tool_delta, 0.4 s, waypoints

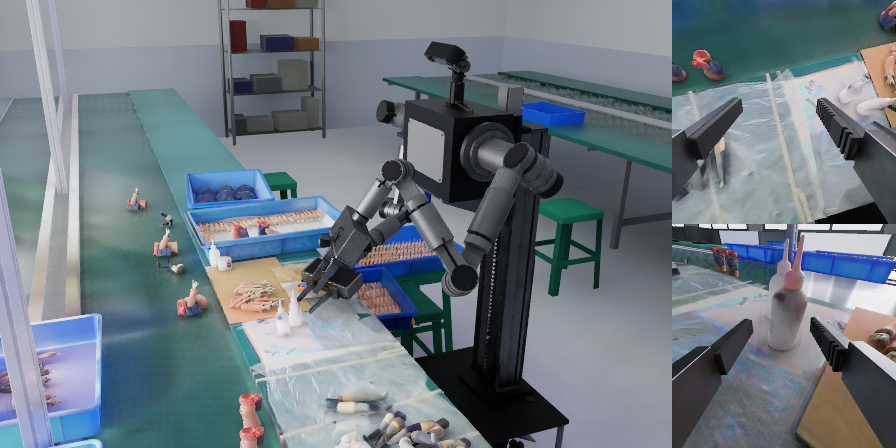R -87 827 1612, -56 25 -79, -82 -9 56, 50. L -43 640 1369, -54 84 -4, -9 -1 100, 62. Camera 869, 0 34 94, 100 0 0

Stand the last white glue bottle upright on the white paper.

R517529472502490501498 L500500500500500500499
